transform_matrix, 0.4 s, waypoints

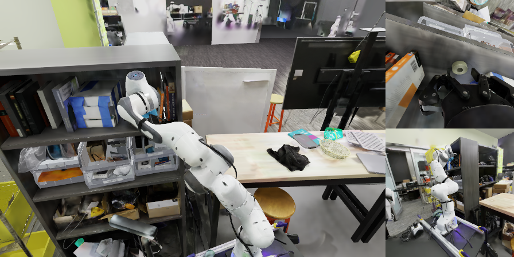R 610 376 535, 46 3 -89, -7 100 0, 65. Camera -451 469 1129, 78 -32 -54, -37 -93 0
matrix: -0.883 -0.074 0.463 0.610 -0.065 0.997 0.035 0.376 -0.464 0.001 -0.886 0.535; gripper: 0.065

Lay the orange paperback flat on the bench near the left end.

matrix: -0.873 -0.065 0.484 0.586 -0.055 0.998 0.035 0.371 -0.485 0.004 -0.874 0.577
